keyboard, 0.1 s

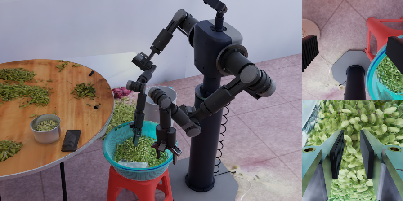R -93 1323 1503, -15 95 -26, -28 22 94, 19. L 73 1127 1150, 5 100 0, -88 5 47, 75. Camera 1157, 0 56 83, 100 0 0

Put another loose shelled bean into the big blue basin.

R> a1 r13 s1 z2
